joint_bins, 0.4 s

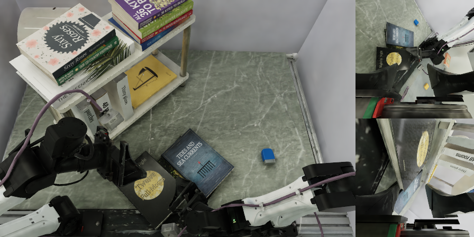R joints 99 70 16 9 40 -60, 97 -48 65, 56 62 -55, 33 44 83, 74. L joints -49 40 56 -45 15 -30, 94 90 276, 34 -82 -46, -62 -56 55, 85. Camera -180 6 957, 52 -4 -86, -1 -100 4

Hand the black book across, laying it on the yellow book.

111 125 164 113 122 121 113 128 128 128 128 128 128 254
